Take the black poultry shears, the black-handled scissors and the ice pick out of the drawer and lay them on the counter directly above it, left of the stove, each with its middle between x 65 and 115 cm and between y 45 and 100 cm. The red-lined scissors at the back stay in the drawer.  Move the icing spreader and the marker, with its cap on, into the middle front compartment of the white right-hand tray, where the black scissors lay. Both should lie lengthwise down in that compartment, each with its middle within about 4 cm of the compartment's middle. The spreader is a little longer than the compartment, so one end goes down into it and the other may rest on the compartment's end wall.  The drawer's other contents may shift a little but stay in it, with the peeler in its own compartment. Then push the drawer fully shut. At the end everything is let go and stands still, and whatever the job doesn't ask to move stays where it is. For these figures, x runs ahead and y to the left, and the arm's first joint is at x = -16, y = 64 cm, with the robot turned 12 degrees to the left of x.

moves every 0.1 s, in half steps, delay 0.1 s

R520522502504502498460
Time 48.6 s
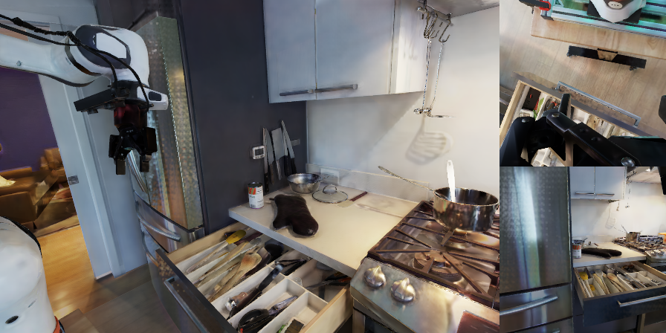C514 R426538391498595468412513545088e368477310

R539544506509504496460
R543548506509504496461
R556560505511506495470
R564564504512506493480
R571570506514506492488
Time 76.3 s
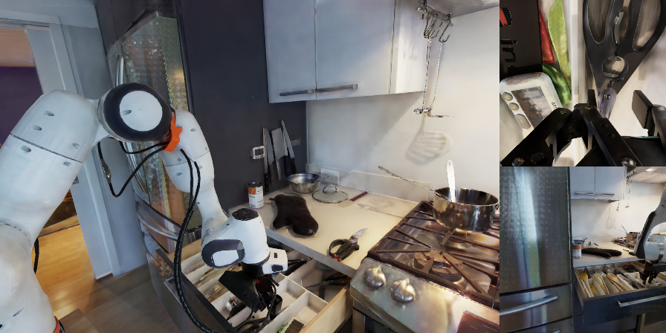C514 R501659404512599507437502577042e439501376

R509522507504496500500
R506520510504494500500
R503518512503494501500
R500518515503496501500
R498518516
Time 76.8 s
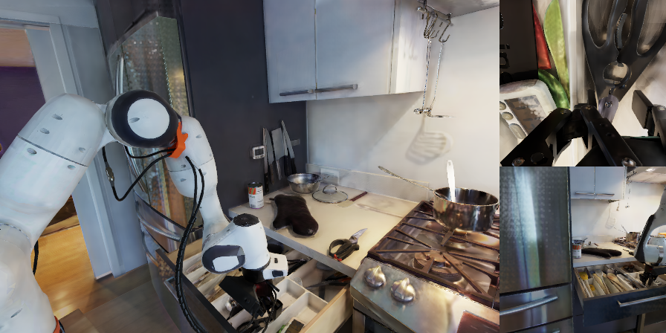C514 R501662404511599507437502577042e442504376

R499514518
R500510515
R502506514
R502504514
R503502514
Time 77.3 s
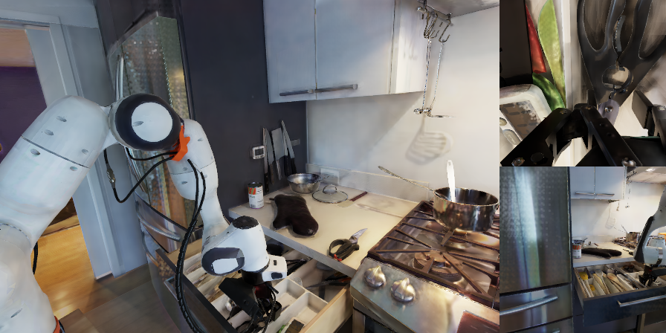C514 R501664404511599507437502577042e443505377

R503502512
R502502510
R502502506
hold
hold
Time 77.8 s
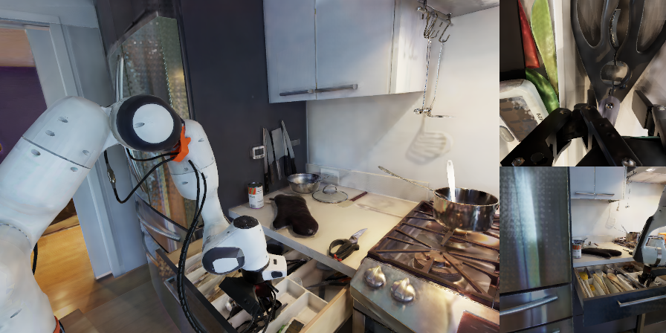C514 R501664406511599508436501577042e443506377

hold
hold
hold
hold
hold
R498500501500500500460
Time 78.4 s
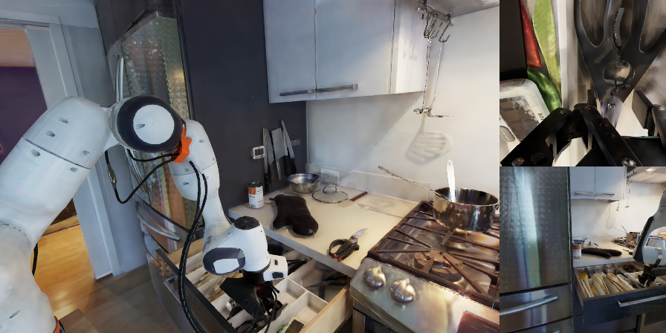C514 R501664406511599509435500576042e444506376

R498500501500500500460
R498500501500500500461
R497500499500500500465
R497500499500500500465
R497500499500500500465
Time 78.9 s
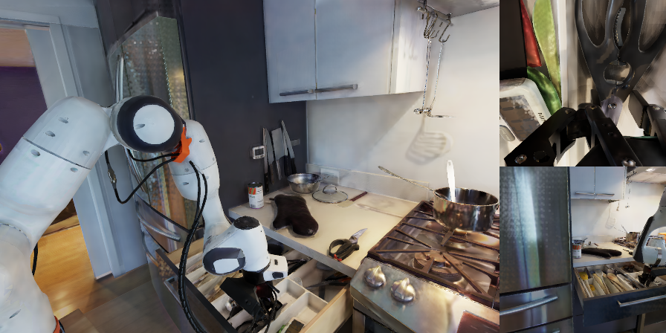C514 R501664406511599509435500576035e443505376

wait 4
R500478496
R502456495
R502414495
R502372495
R504340500
R504322505
R506318510
R505322513
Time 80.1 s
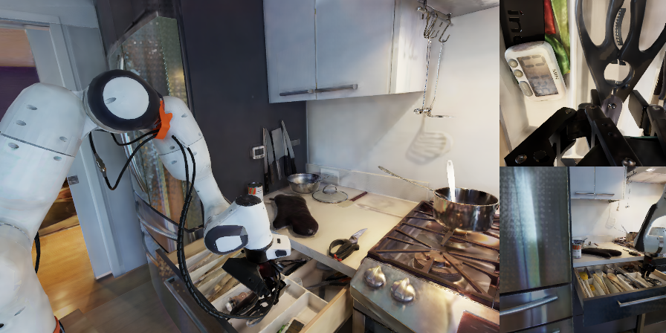C514 R505645408513599510434501575035e434494373

R504346509498504505490
R502370504497504503490
R496414495495504504490
R494452490495504504490
R491476489495504504490
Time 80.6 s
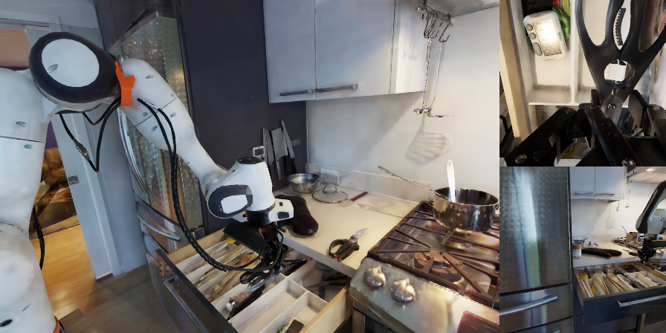C514 R508622412512599512434499575035e422483366

R492488486494504502490
R493490488494504502490
R495490487494504502490
R494488491496504502490
R496488495
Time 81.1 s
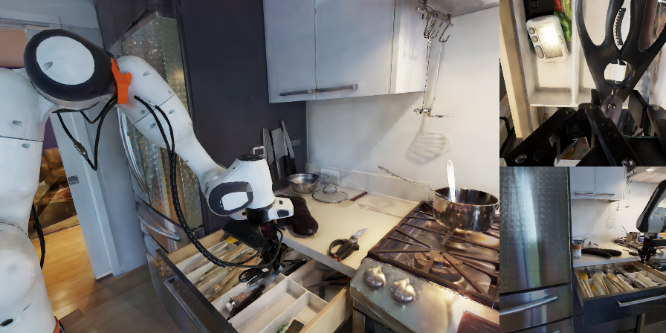C514 R507621411511599510434500575035e421482365

R497490497
R497494499
hold
hold
hold
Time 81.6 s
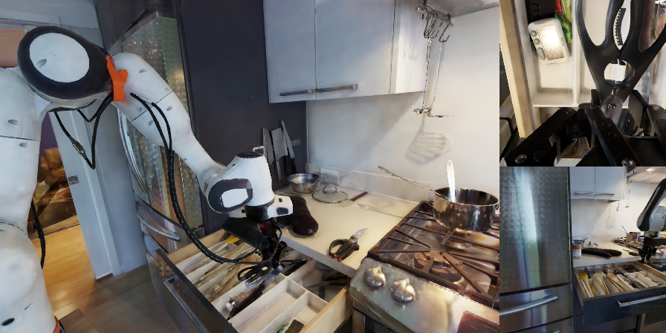C514 R507619411511599509435500576035e420481364

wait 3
R525492518
R547482537501500497490
R553482539
R568484550
R576492555499502498490
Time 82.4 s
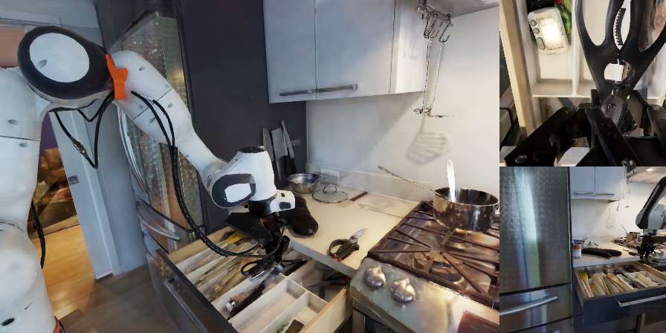C514 R510616414512599511435500576035e420482365

R589496561499504498490
R579504550
R582510553499502498490
R587514555501502497490
R594514561
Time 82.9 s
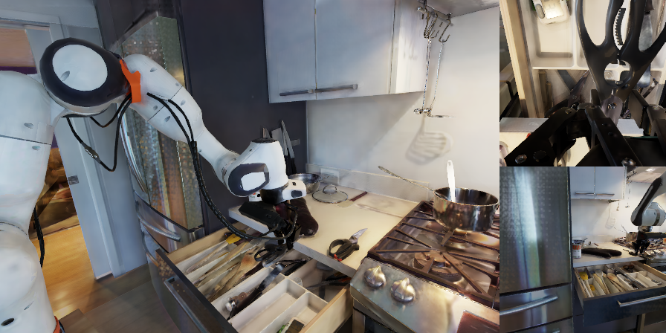C514 R521612423514598511436500577035e424486369

R580516554
R581520560502502499490
R583522566
R590524573504504500490
R575524562
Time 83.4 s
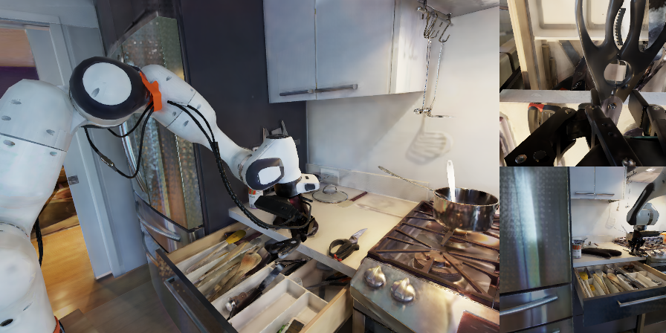C514 R533611431516598511436502577035e430493375

R580526565506502500490
R584528568506502500490
R590526573506502500490
R576526564507502501490
R579528567507502501490
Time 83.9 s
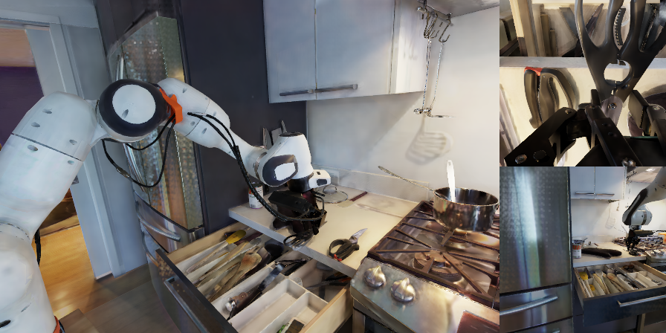C514 R544611439518598512437503578035e437501379

R582530570507502501490
R590528578506502500490
R576528566506502500490
R572544561506502500490
R563556554507502501490
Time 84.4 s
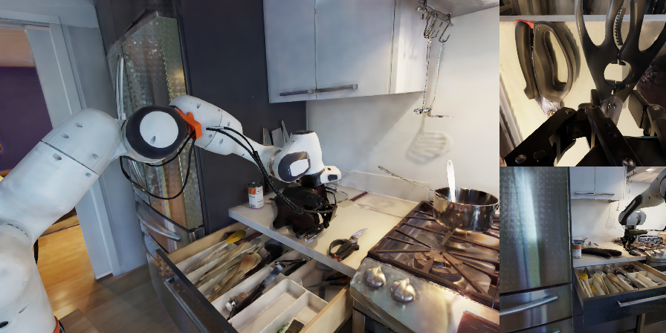C514 R557611449520597512438503578035e444515383

R559562549507502501490
R554558543507502501490
R542558535507500501490
R532554526507500501490
R524550521507500501490
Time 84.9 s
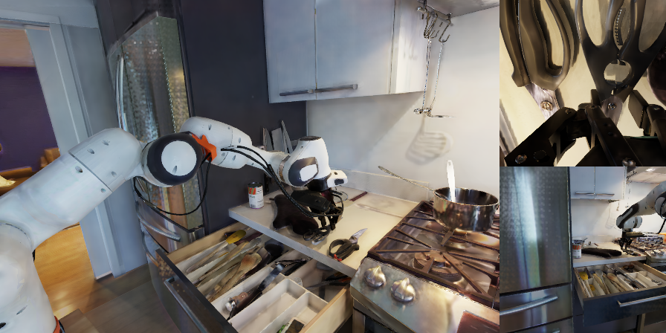C514 R564617455521597513438503579035e450530385

R517544515507500501490
R512542514505500502490
R512540513506502504490
R511540511506502504490
R510538509506500504490
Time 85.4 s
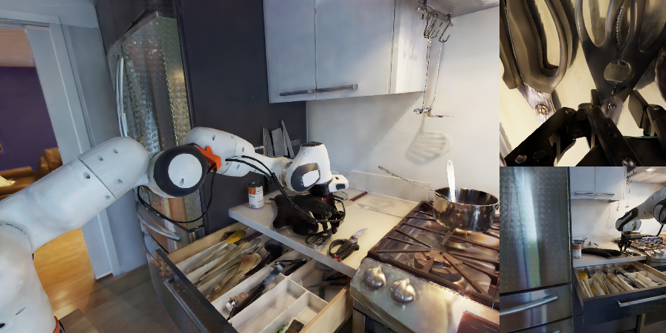C514 R566622456521597513438503579035e452536385

R509532507505500502490
R507526508505500502490
R507524506505500502490
R505524507505500502490
R504524505505500502490
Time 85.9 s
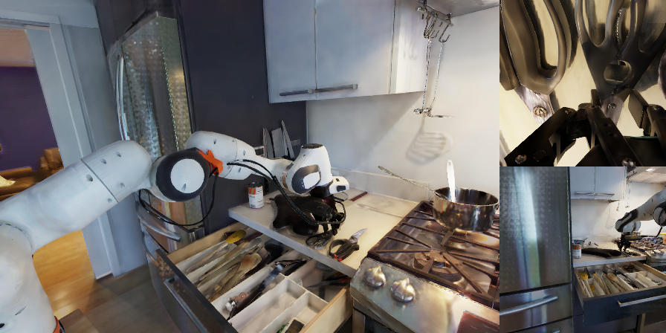C514 R566623457521597513438503579035e453539385

R506522504505500502490
R504516505
R504508505
R502504504
R497504503
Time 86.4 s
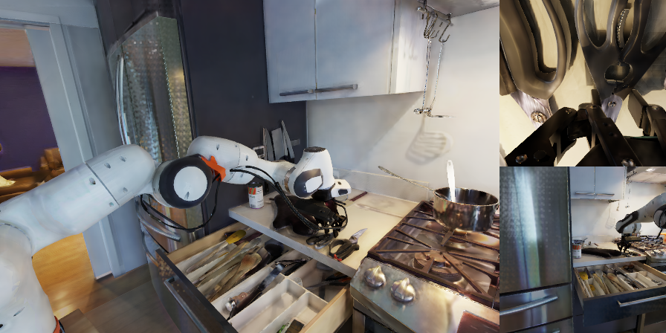C514 R567626457520597515439501579034e454542384

R496504502
R494504500
R494504500
R494504500
R494504500
R494504500
R496504500
R496504500
R496500500501500502514
R496496500501500502513
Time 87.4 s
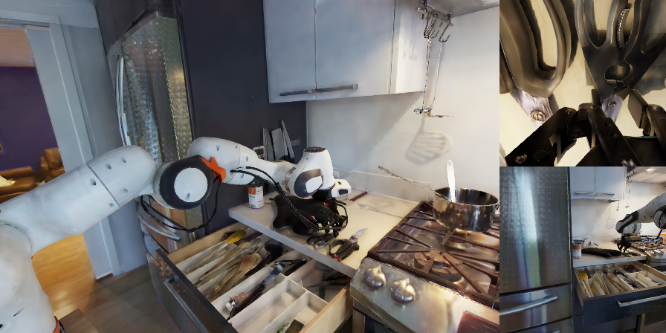C514 R568626457521597515439501579034e454542384

R496468500501500502513
R497438499500500500508
R472410490498498501500
R442392478495496504500
R414408468492494507500
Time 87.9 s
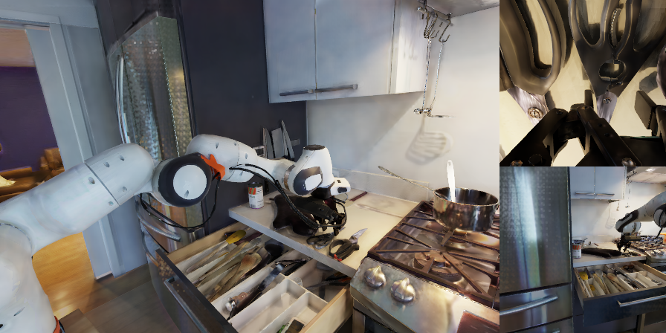C514 R566623458519597516439500579047e453539384

R397430458490492508500
R388456448489492509500
R417470450491494504500
R420476446490496502500
R422476445491494499500
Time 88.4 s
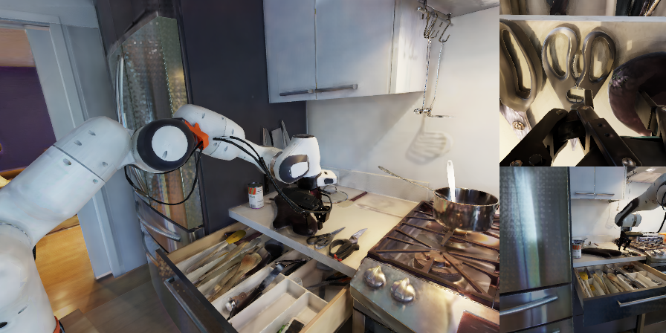C514 R550616456511599513436497577047e446519385

R413474445489494500500
R435470453492494497500
R431472452490494497500
R428476450490492497500
R418480447491492499500
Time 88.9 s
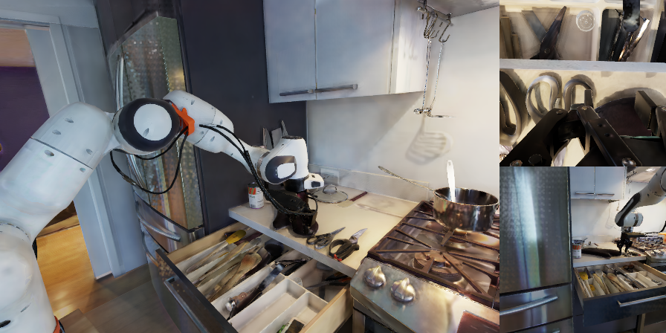C514 R536617451506599509434497575047e439508384

R414492448491492499491
R414500448491492499491
R415508450490490497493
R423518454492492497500
R433522458494492496500
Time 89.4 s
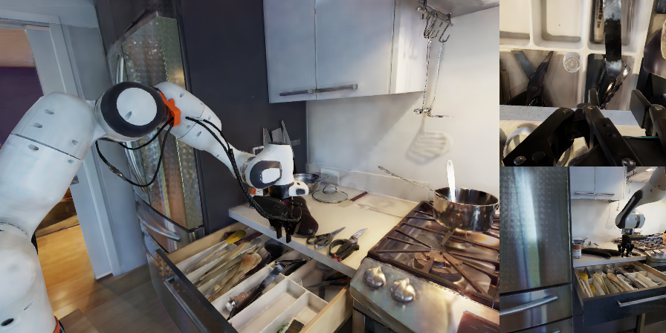C514 R519622445500600504431497573038e433501382

R446520464496494495500
R459514469496494495500
R473500476498494494500
R482494483500494494500
R488490486500494494500
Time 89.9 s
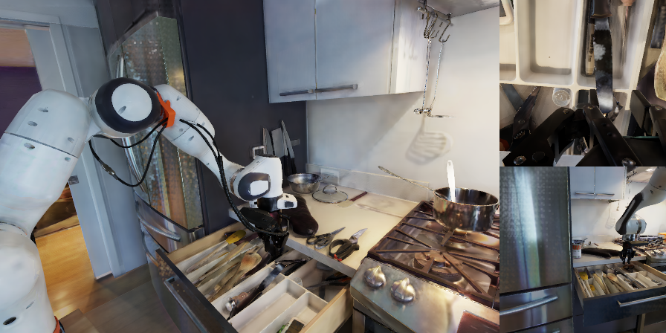C514 R509630441498600501430498571038e430499383

R488488487500494494500
R491488489499494492500
R494486491501494491500
R494486491501496491500
R494486491501496493500
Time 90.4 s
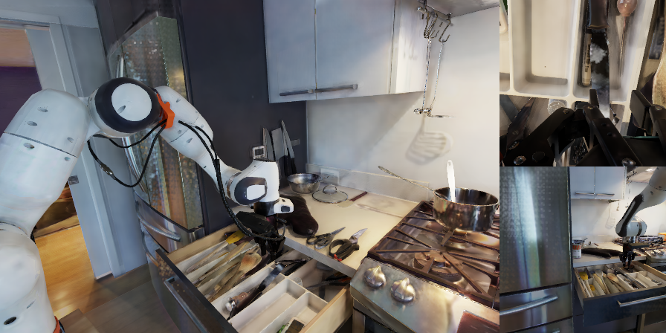C514 R505634439497600500429498570038e430499383

R496484491500496494500
R500480494501496493500
R505476496501496493500
R507474497501496491500
R509474496501496491500
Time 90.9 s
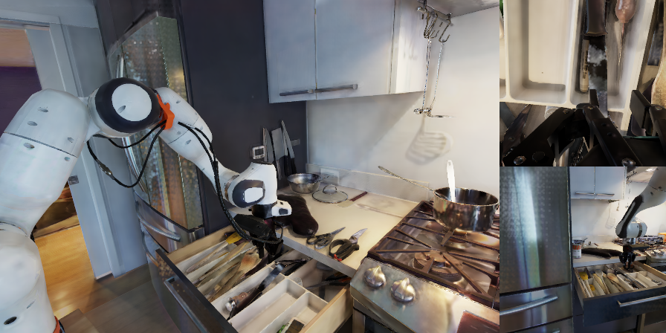C514 R503635439497600499429498570038e430498383

R509474496501496491500
R509474496501496491500
R507476497501498493500
R503482497
R501490497
hold
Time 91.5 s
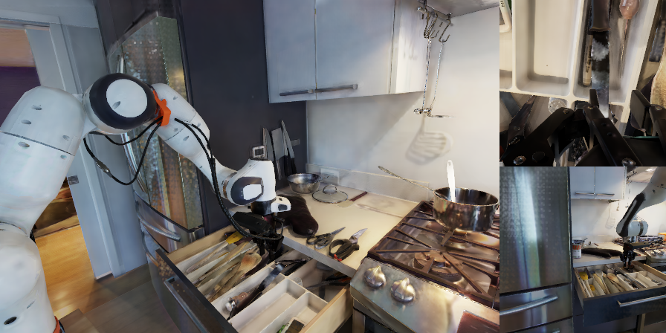C514 R505632439500600500427500568038e429496381

hold
R502506499
R503504501
R503504503
R503504503
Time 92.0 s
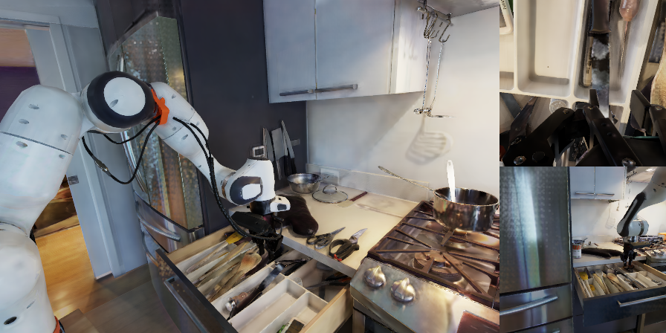C514 R504631438500600500427500569038e428496381

R503504503
R503504503
R503504503
R503504503
R510532509500496500500
R518560517500492500500
R518562517500492500500
R521576520501490502500
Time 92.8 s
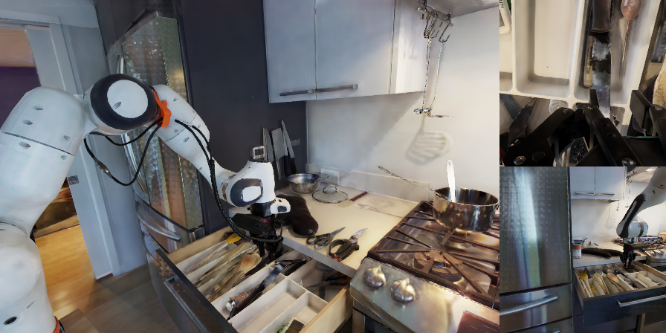C514 R505635439501600500427501569038e429498382

R523576519501490502500
R524572516501490502500
R522566517503490501500
R519546514503490503500
R515538511503492503500
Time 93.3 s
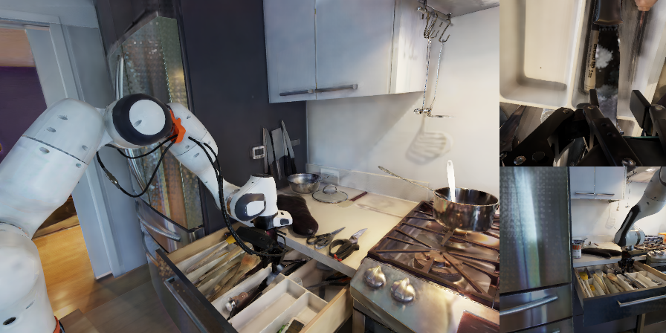C514 R506647440501600498426502567038e434506387

R513530510503494503500
R510526509503494503500
R507526508503494503500
R507524508505494502500
R507524506505494502500
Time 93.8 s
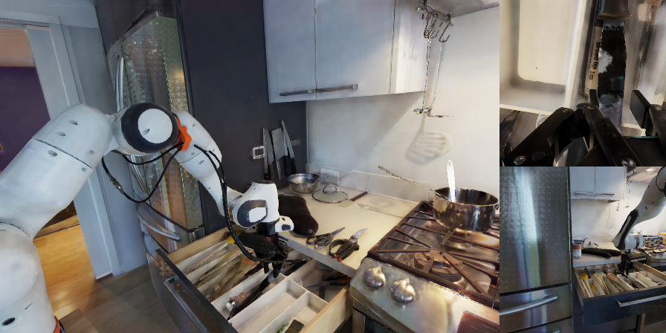C514 R507653441501600498425502566038e436510389

R507524506505494502500
R507522506503496503500
R507516506503496503500
R507510506503496503500
R507504506503496503500
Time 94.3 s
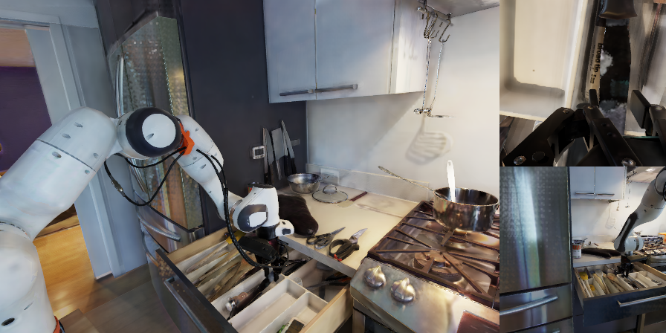C514 R507656441501600498425502566038e437513389

R507502506503496503500
R505502507503496503500
R504502505503496503500
R501504502
hold
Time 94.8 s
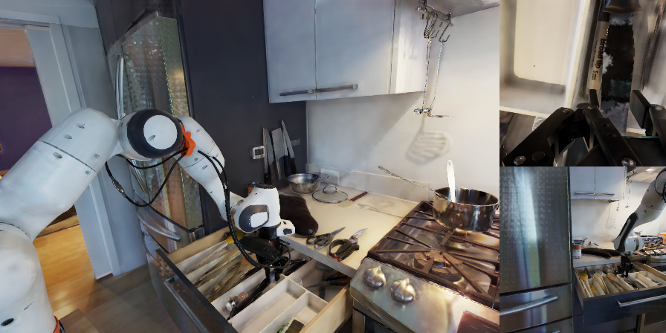C514 R508656441501600499424502565038e438513389

R496502502
R496500502
R496498502
hold
hold
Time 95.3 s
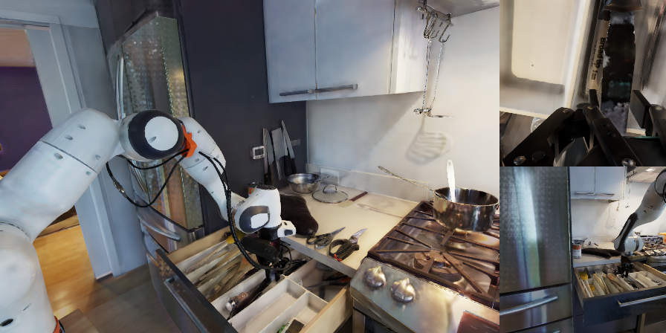C514 R508657442500600500423500564038e438514389

hold
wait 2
R497498499500500500462
R497498499500500500462
R497498499500500500464
R497498499500500500473
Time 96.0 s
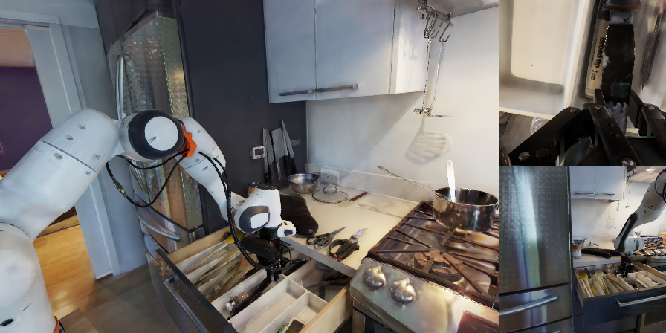C514 R508657442500600500423500564028e438514389

R497498499500500500473
R497498499500500500473
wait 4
R498476496
R498454496
R496428491
R496410484
R495426483
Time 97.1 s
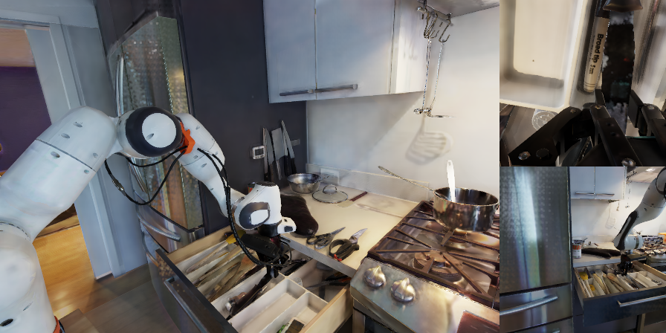C514 R509652443500600501424499564027e437511388

R496450480
R496476480
R497492482
R500498483
R502498488
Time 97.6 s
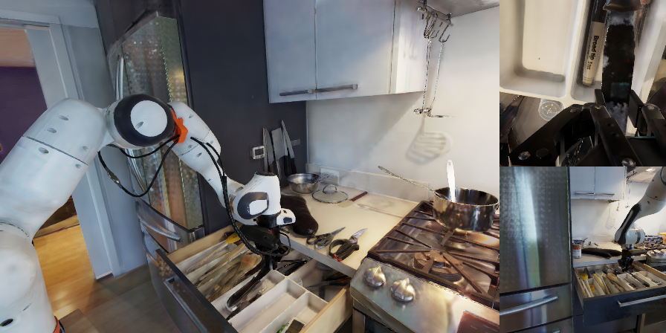C514 R508645441499600501424498565027e435506385

R504494494
R504492498
R504494498
hold
hold
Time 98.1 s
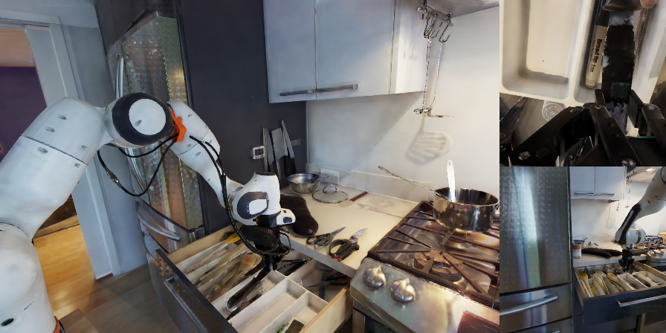C514 R508644440500600500423500564027e435505385

hold
hold
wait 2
R518502480500506500490
R534502460500510500490
R551500438500514500490
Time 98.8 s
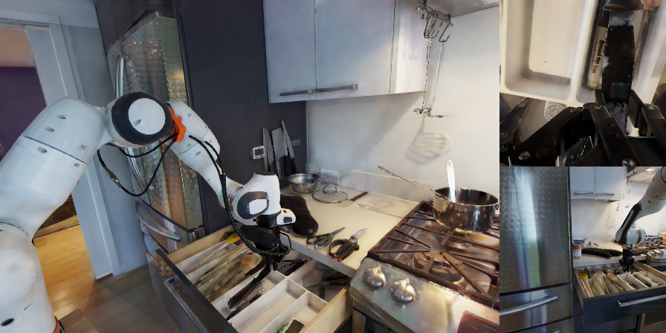C514 R509644439500600500423500564027e435505385

R559500427500516500490
R556500430503516501490
R554502431503516501490
R547504440503514503490
R542506449503512503490
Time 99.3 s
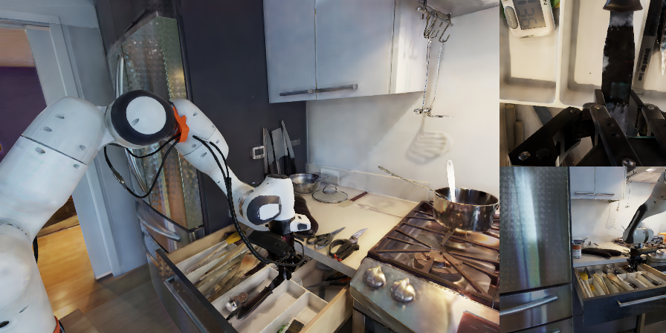C514 R519644425501600498430502572027e439505381

R527520465508508499490
R515530479513504495490
R506540493514502492490
R499536503514500492490
R497534508512500493490
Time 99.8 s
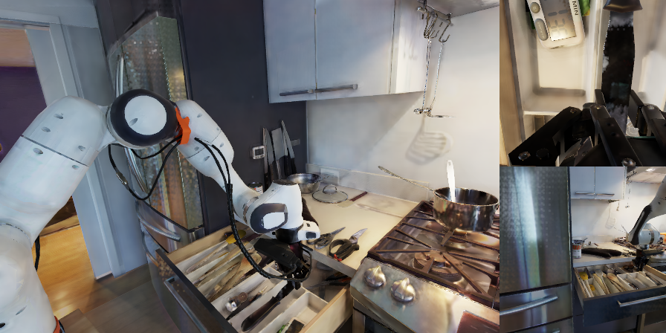C514 R524646417504600500434503575027e441505378

R500532511513498495490
R502530510513498495490
R504532509515500494490
R504532509514500492490
R503532507512500493490
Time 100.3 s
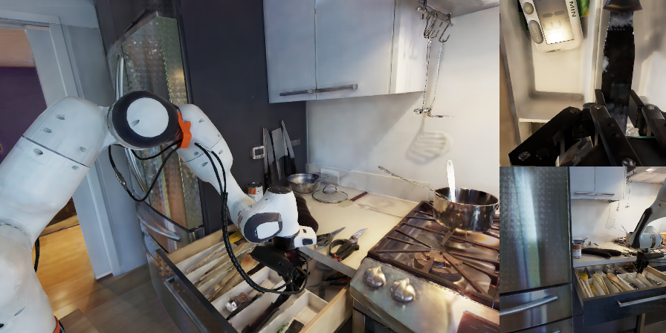C514 R523650417508600504434502575027e442505378

R504526509509500496490
R504520509508500499490
R506516510508500499490
R507512512508500499490
R506512510508500499490
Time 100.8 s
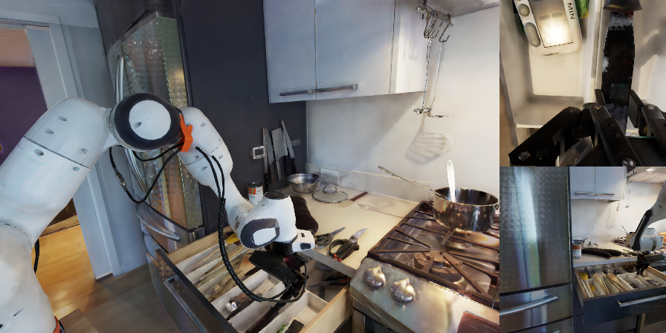C514 R522652416510599506434502575027e443506377

R506512510508500499490
R506512509
R506510504
R504506505
R504502505
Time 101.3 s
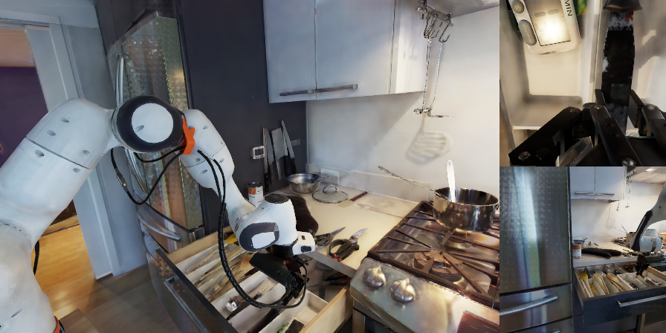C514 R523653417511599509434500575027e444507377

R505500507
R504498505
R503500503
hold
hold
